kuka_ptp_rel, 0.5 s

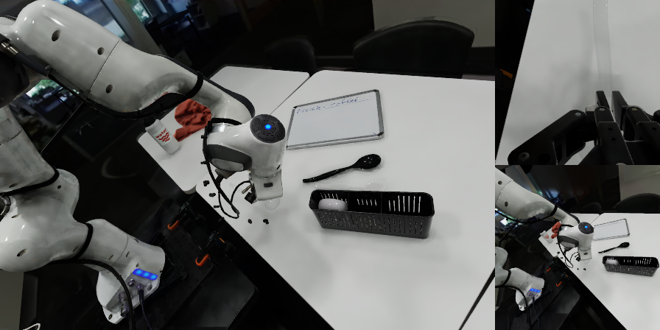R joints -25 25 -4 -133 33 133 27, 402 -139 85, -9 48 -87, 99 11 -4, 12. Camera 223 -635 647, 29 72 -63, 66 -63 -42

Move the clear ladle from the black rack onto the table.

PTP_REL {A1 -0.42, A2 3.85, A3 0.98, A4 0.85, A5 2.25, A6 2.74, A7 -2.49}
GRIP(0.0)
